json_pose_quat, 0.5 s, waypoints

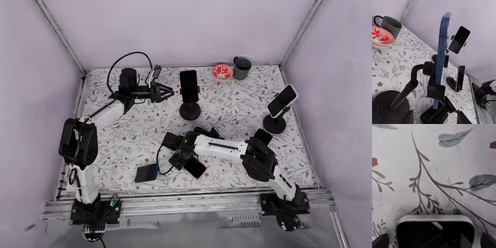R 215 27 16, 14 9 -99, 73 -69 4, 94. L 443 69 217, 11 -98 -17, -80 -19 57, 47. Camera -107 32 971, 46 -3 -89, -4 -100 1
{"right": {"position": [0.215, 0.027, 0.016], "rotation": [0.015, -0.914, -0.396, -0.083], "gripper": 0.094}, "left": {"position": [0.443, 0.069, 0.217], "rotation": [0.553, 0.698, -0.315, 0.328], "gripper": 0.047}}

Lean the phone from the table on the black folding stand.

{"right": {"position": [0.216, 0.027, 0.016], "rotation": [0.020, -0.916, -0.391, -0.090], "gripper": 0.029}, "left": {"rotation": [0.555, 0.696, -0.317, 0.327]}}
